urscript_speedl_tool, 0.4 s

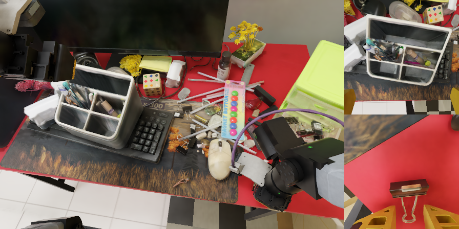R 190 545 99, 3 100 3, 58 -4 82, 23. L -261 256 266, 8 89 44, 99 -1 -16, 93. Camera 558, -7 85 52, 100 8 0

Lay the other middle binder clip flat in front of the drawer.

speedl(in_tool([0.001, -0.001, -0.046, 0.00, 0.00, 0.01]), a=5) # right
rq_move(193) # right
speedl(in_tool([0.000, 0.000, 0.000, 0.00, 0.00, 0.00]), a=5) # left
rq_move(0) # left
